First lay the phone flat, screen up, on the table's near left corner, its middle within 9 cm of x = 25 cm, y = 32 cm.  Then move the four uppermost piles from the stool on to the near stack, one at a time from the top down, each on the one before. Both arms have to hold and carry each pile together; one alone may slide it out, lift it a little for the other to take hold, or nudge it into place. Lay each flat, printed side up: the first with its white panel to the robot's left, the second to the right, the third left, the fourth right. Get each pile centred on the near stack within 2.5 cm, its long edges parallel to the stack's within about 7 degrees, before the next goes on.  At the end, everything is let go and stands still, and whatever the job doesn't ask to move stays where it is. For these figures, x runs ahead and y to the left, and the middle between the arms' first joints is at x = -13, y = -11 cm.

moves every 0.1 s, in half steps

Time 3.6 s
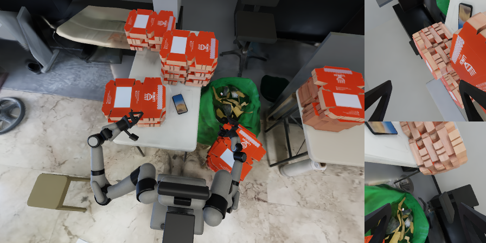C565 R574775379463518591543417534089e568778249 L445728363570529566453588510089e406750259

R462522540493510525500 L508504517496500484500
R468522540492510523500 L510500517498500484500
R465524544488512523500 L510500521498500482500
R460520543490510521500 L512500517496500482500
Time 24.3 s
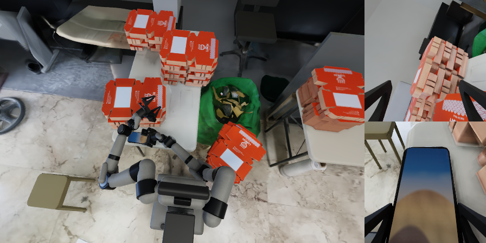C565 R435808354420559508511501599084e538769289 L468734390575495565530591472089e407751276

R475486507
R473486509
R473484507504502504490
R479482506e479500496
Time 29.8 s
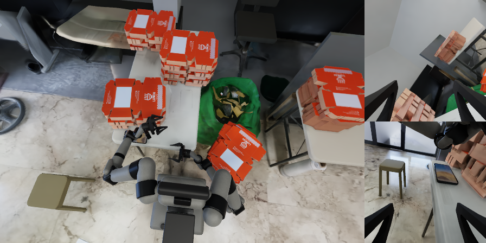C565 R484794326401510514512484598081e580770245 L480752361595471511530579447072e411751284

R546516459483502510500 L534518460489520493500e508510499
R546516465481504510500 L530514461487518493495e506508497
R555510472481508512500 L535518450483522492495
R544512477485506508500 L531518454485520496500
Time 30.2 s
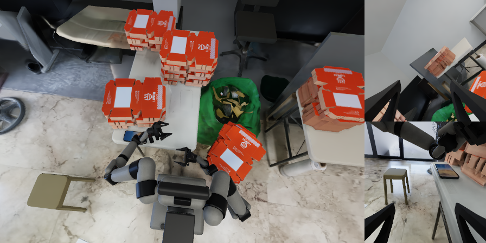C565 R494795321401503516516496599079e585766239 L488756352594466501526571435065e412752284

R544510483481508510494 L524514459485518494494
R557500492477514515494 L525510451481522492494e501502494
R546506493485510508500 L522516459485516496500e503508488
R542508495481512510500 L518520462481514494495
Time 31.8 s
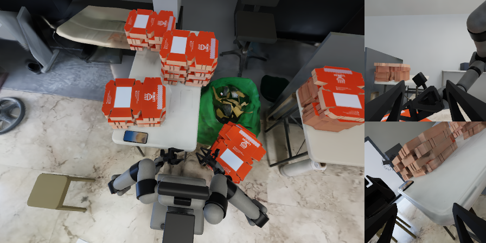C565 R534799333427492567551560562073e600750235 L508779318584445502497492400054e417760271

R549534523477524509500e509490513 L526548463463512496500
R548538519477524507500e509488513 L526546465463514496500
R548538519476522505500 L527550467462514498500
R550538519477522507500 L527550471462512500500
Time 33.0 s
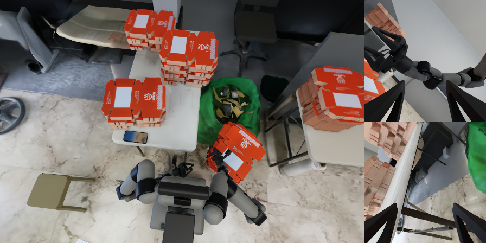C565 R561818345467518593554584503073e599752236 L525808305587455521477426436054e426768264

R546542517477528509500 L531560487462510504500
R544544515477526511500 L532558484462512504500
R544546513475526511500 L533560488462512506500
R540544512477526509500 L533554492466510506500
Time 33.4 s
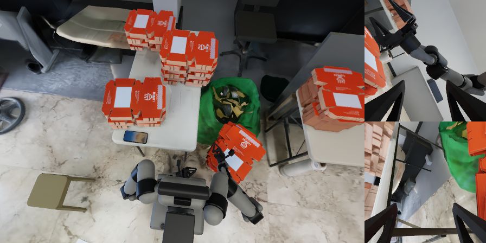C565 R571827349486532594546586477073e596756238 L532822302591466525476410464054e431771265

R531538511479522508500 L531546493470508505500e528516499
R523530508483516508500 L525534493478506504500
R519524506487512505500 L518530498483504506500
R514524502489510505500 L513530493483506506500
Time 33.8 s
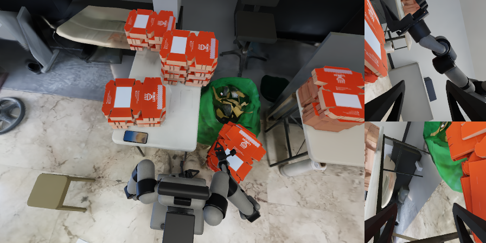C565 R576830351495539592539585466073e594758239 L536828300593472525477405478054e435773266

R510524501489510505500 L511526493486506504500
R508520501489508505500 L510520499488504503500
R508516501490506505500 L510514501490502503500
R508516499492504503500 L506512499492502503500
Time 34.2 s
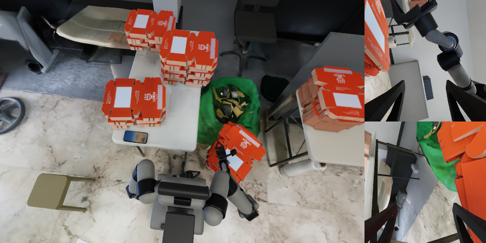C565 R578833352499544590535584459073e593760241 L539832299594476524479403486054e437774267

R506516497492504503500 L506514497492502503500
R504516498490504503500 L506516497492502503500
R504516498490506503500 L508514497492502503500
R504514498494504503500 L504510500494502503500
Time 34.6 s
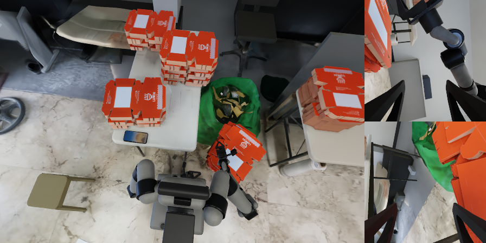C565 R579834353501547588533583455073e592761242 L540834298595478523480402491054e439775267

R502512496 L500506502
R499510494 L498506502
R498508496 L500504500
R498506496 L498504500
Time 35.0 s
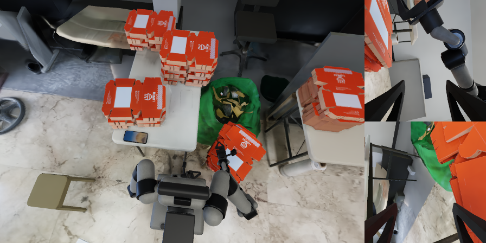C565 R579835352502547588532583455073e592761242 L540834299595479523480402492054e439775267

R502506496
R502504498
hold
hold
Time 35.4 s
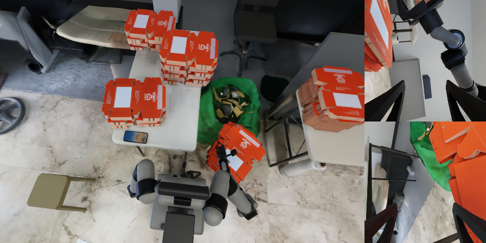C565 R580836352502548588531583454073e592761242 L540834299595479523480402493054e439775268

hold
R501518524
R505534548498500500500
R503522550
R502514558504500500500
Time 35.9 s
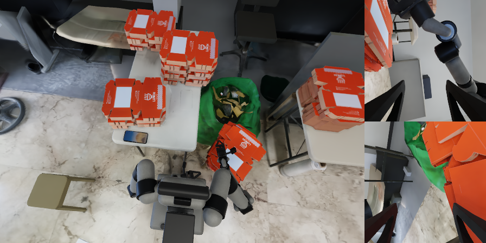C565 R581842357503551586530582451073e589764248 L540834299595479523480402493054e439775268

R501528562
R500520552502500502500
R495512551
R497516549
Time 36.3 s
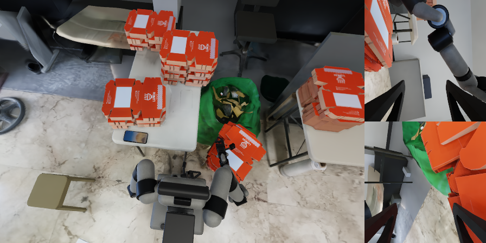C565 R582849367502552586529582450073e583768259 L540834299595479523480402493054e439775268

R499518544
R494512537
R494510523
R495512509
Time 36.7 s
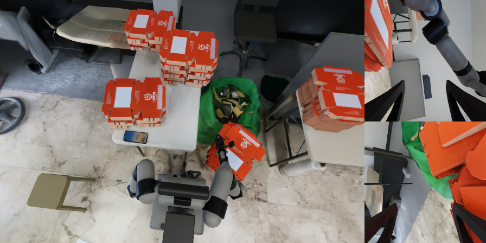C565 R582852372502551586529582451073e580769266 L540834299595479523480402493054e439775268

R496508500
R496504500
R496504500
R496508496
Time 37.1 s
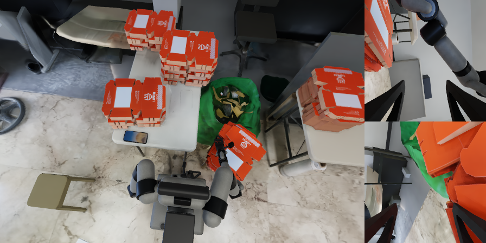C565 R582854372502551586529582451073e579770266 L540834299595479523480402493054e439775268

R498508496
R497510492
R499514488
R501512488
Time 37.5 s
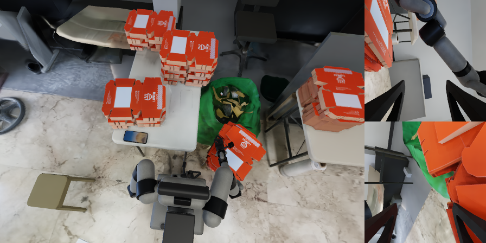C565 R582854372502549587530583452073e578770267 L540834299595479523480402493054e439775268

R499512488
R499512488
R501512488
R501512488
R499512488
R501512488
R501512488
R501512488
R504518479494502499500
R509526473490504499500
R512534462488504497500
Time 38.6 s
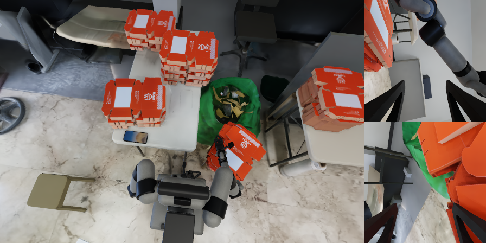C565 R582854372502550587530583452073e578770266 L540834299595479523480402493054e439775268

R515544454486504498500
R524542445486504498500
R535540436486504498500
R542540427486504498500
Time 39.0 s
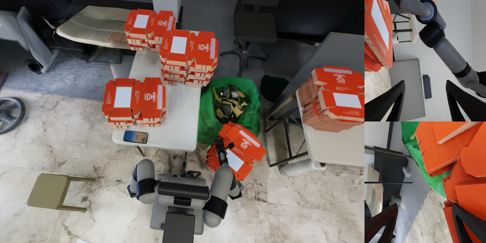C565 R583855370501550586530582452072e579770265 L540834299595479523480402493054e439775268

R548538426488504497500
R550538426488504497500
R552538426488504497500
R552538424487506495500
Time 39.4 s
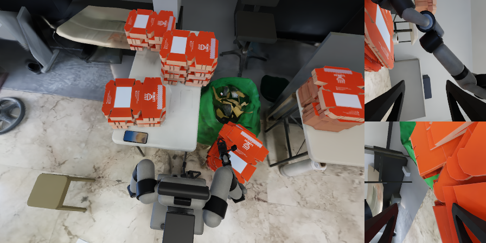C565 R588855365500550586529582452071e582769261 L540834299595479523480402493054e439775268

R554538426487506495500
R540532441489504495500
R527528457492504497500
R519518472496504498500
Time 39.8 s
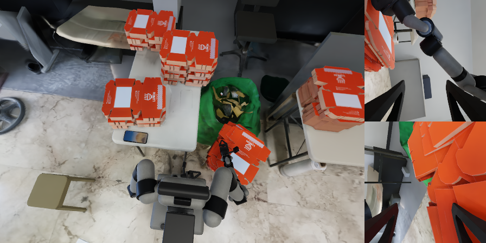C565 R590855362501550586530582452071e584768259 L540834299595479523480402493054e439775268

R514510480498502498500
R512484485
R511458491500502498500
R511454469e520490442
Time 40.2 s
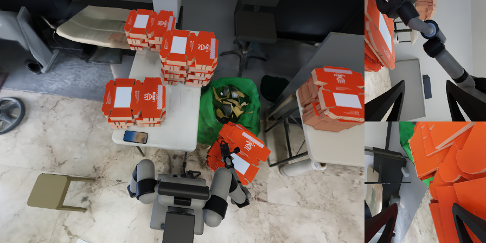C565 R591849360501550586529582452072e587766254 L540834299595479523480402493054e439775268

R505462451e516488430
R501486434
R499502450
R506492465
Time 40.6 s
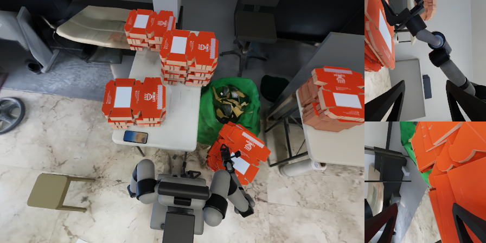C565 R590846351501551586529582451072e589764244 L540834299595479523480402493054e439775268

R508478477
R505482475
R505494471
R503494475
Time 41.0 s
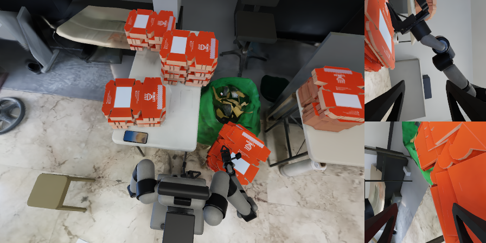C565 R590843347501551586529582451072e591761239 L540834299595479523480402493054e439775268

R506492483
R506490485
R504492485
R506492485
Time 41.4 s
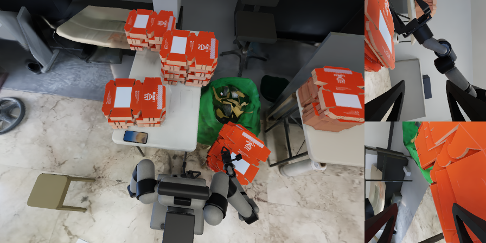C565 R590841344501550586530582451072e592760237 L540834299595479523480402493054e439775268

R505494487
R507496493
R506498497
R508496501
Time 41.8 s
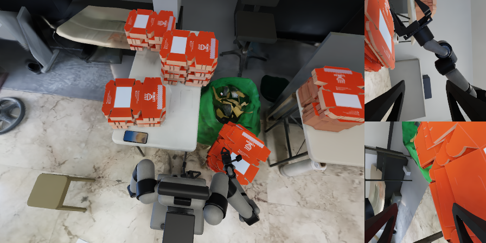C565 R589841343501551586529582451072e593759236 L540834299595479523480402493054e439775268

R508496501
R508496501
R508496501
R504498500
hold
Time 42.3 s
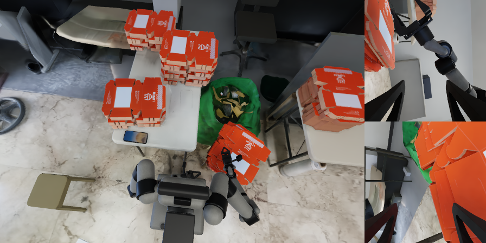C565 R590841343502550586530582451072e593759236 L540834299595479523480402493054e439775268

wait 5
R517506494504498500495
R533512486508496501495
R549518472512496503490
R552522460513496505494
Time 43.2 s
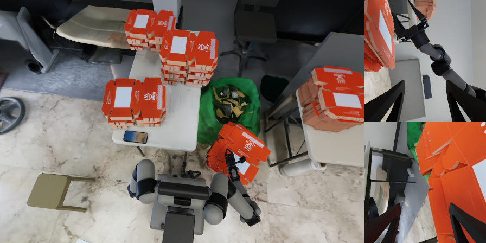C565 R598842340500544590530585457062e593758235 L540834299595479523480402493054e439775268

R554524456513494505500
R531516474508496503500
R527510471508498503494e491506487
R530506461513498507494e490506483
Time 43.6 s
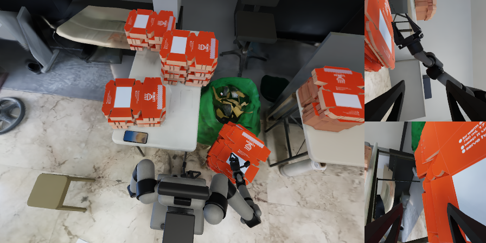C565 R606844334497538592529589465056e593758233 L540834299595479523480402493054e439775268

R546520441511500507500
R521522455505500506500
R518512460505500506496
R521504455511500509500
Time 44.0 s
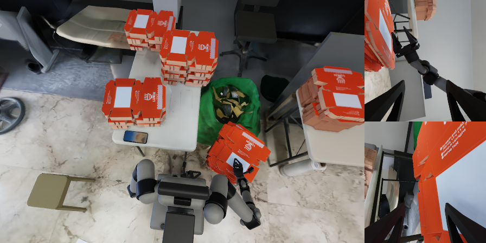C565 R612847325496533594526592469052e593758231 L540834299595479523480402493054e439775268

R535512434509502509500
R519516450505502506500e486508485
R511508455505502506500e484510484
R512502448509502507500
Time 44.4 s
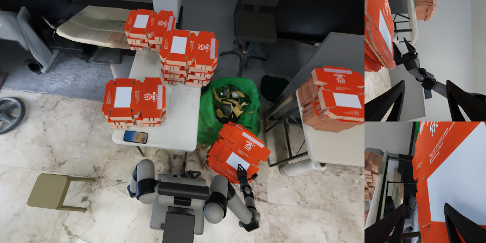C565 R617849316497530595522593471050e591759229 L540834299595479523480402493054e439775268

R514510428507502509500
R508514445503502506500
R509504453505502506493
R512496448509502507493
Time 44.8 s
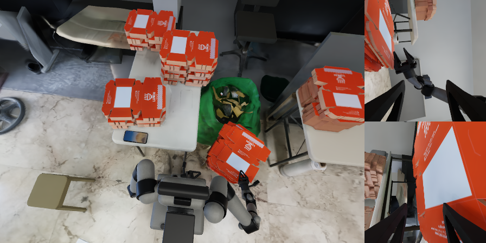C565 R620850303496526597517595475045e590759226 L540834299595479523480402493054e439775268

R522502429507506507500
R510506447503504506500e484510486
R509500453505504506500e482508484
R508496445507504505500
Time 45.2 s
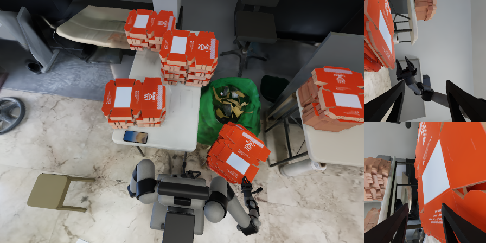C565 R625850293499523597513597478043e588759224 L540834299595479523480402493054e439775268

R514500424505506506500
R506502445503504506500
R511504453500508504492
R518504448500512504492
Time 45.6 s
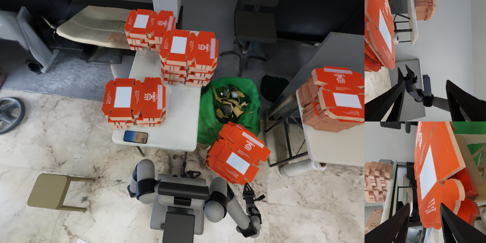C565 R628851281503523597511597477037e587760222 L540834299595479523480402493054e439775268

R525506435500516504500
R509526451499526508500e465526494
R488542481502532514500e452542501
R469548511504526518500
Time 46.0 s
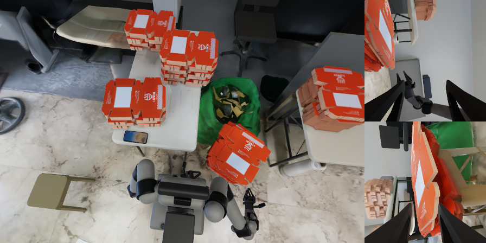C565 R630856273519524595501597476035e582764221 L540834299595479523480402493054e439775268

R469540534504518516500
R485524548499514508500
R499514548496514504500
R505512542500508502500e478522519
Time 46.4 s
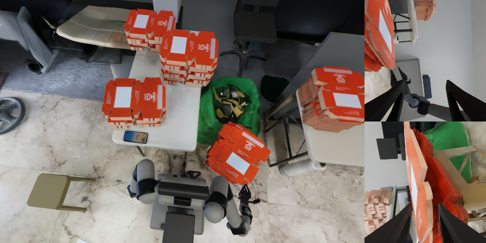C565 R628860281526526593494597475035e578767223 L540834299595479523480402493054e439775268

R508516533e486526540
R501516532500502502489
R498506536502500502489
R494502521504498502471
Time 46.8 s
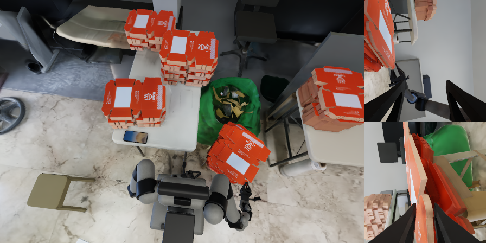C565 R632862286529526592494597475017e577770229 L540834299595479523480402493054e439775268

R489500509504498500477
R478492500510496499490
R465488494514496498490
R448490484516494498491
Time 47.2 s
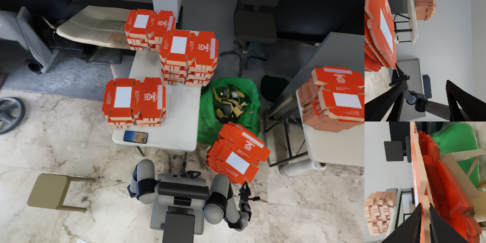C565 R629859286529518594496598482008e576771228 L540834299595479523480402493054e439775268

R431496473516492498492
R424506464510492499493
R416516465506492501494
R425520472502494502494
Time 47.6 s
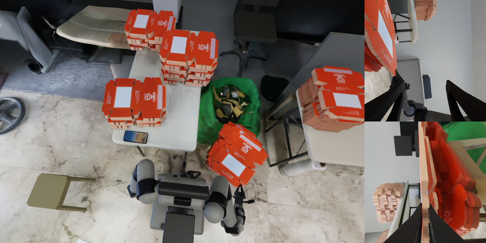C565 R619858282526510596498599490007e571771224 L540834299595479523480402493054e439775268

R425518474502494502494
R421514472504492502494
R425514474502492502494
R423512472502494502494e459504478
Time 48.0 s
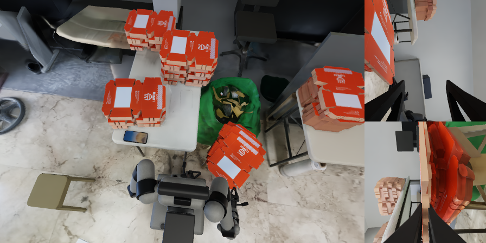C565 R606861277523508597499600492006e565772219 L540834299595479523480402493054e439775268

R419508475504494502494e457504477
R427506474504496504494
R431502475504494502495
R431500479506494501495
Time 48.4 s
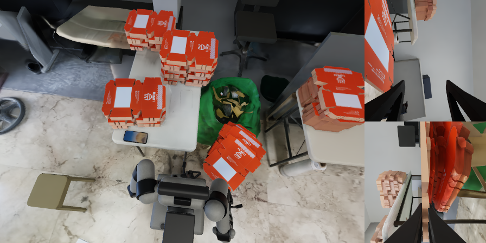C565 R594861273521505598500600495006e559771215 L540834299595479523480402493054e439775268

R436500483506494501495
R444500484504496502495
R455498489
R459498490504496502495
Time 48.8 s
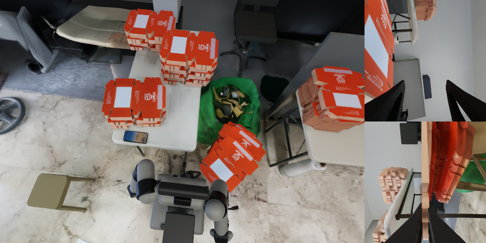C565 R587861270520503598500600497006e556771212 L540834299595479523480402493054e439775268

R461498492504496504495
R467496496504496502495
R471496495
R476502499504496502525
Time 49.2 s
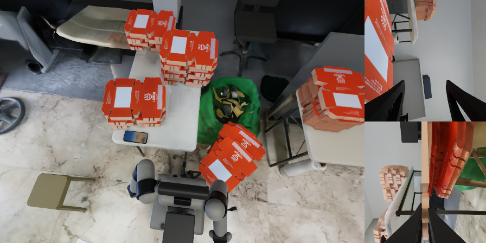C565 R584861269519503598500600497006e555771211 L540834299595479523480402493054e439775268

R480508502504498504525
R486510504504498502534
R489508509504498502519
R489504509504498502509
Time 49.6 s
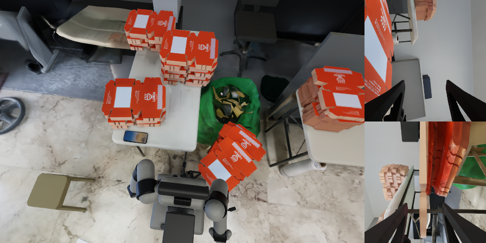C565 R583862268518502598500600498045e555772214 L540834299595479523480402493054e439775268

R489500509
R487498505
R487498505
R487500505
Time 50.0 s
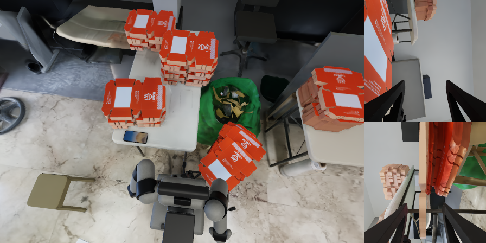C565 R582862269518501598500600499046e555773215 L540834299595479523480402493054e439775268

R490500503
R496500502
hold
hold
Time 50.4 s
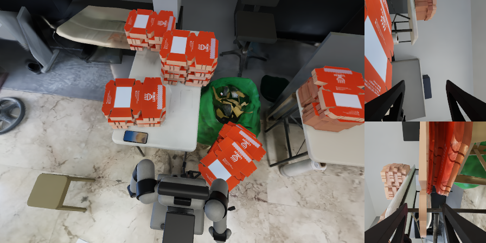C565 R582862269518501598500600499046e556773215 L540834299595479523480402493054e439775268

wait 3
R519498506492488501500
R538498512486474500500
R556496514481468496500
R562496515481468496500
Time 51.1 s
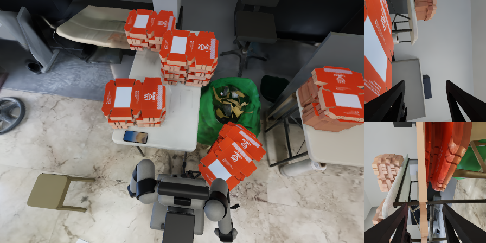C565 R587862270501509600499600491046e564770215 L540834299595479523480402493054e439775268

R558496518482468498500
R558496518481468496500
R556498516481470496500
R552500516483472496500
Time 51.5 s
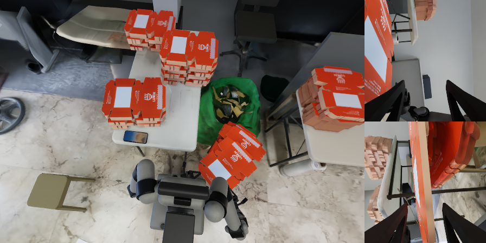C565 R596861274483519597503598481046e575767220 L540834299595479523480402493054e439775268

R531506525488480497478
R516506532494490499478
R504500522500496500466 L500504498
R504496504502498500478 L500508496500502502500
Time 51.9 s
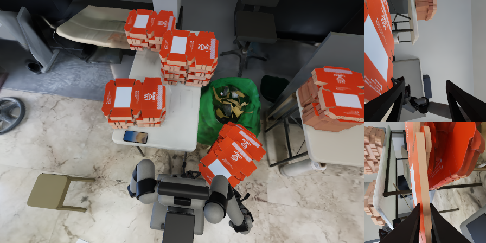C565 R600862278473523594506597478011e581766226 L540835299595480523481402493054e439775268

R508480497508496499490 L501516492499506506500
R510470497512494499490 L503520492499508510500
R510464499516496498491 L507534487500514516500
R508466497516498496493 L510544479498518520500
